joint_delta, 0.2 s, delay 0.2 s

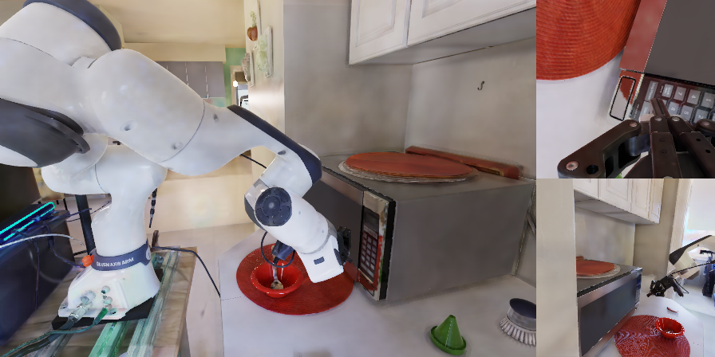R joints 88 -52 -106 -143 38 185 -19, 559 -87 142, 62 44 -64, 52 38 76, 0. Camera 276 -637 526, 15 95 -27, 99 -16 -2

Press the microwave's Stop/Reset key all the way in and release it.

R597412444555481561478501
